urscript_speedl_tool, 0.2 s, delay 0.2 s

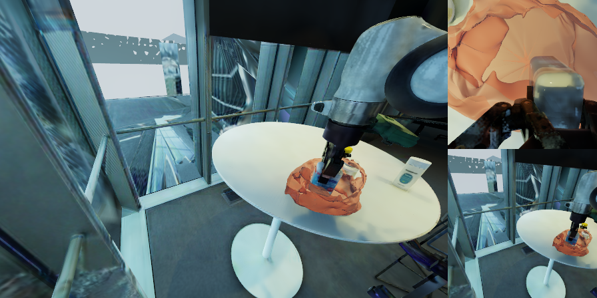R 295 276 343, 1 100 1, -48 1 -88, 41. Camera 383, 1 49 87, 100 -2 0

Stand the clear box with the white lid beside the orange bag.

speedl(in_tool([0.000, 0.000, 0.000, 0.00, 0.00, 0.00]), a=5)
rq_move(250)
